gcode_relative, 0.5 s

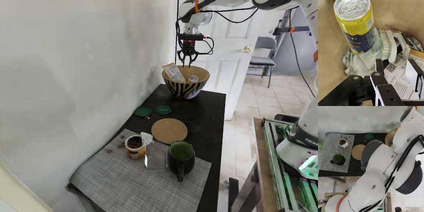R 558 -373 203, -5 33 -94, 98 19 1, 34. Camera 320 563 540, 35 -75 -56, -91 -41 -2

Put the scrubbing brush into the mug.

G91 G1 X0.1 Y0.2 Z-0.6 A0.2 B-0.2 C-0.1 S34.2
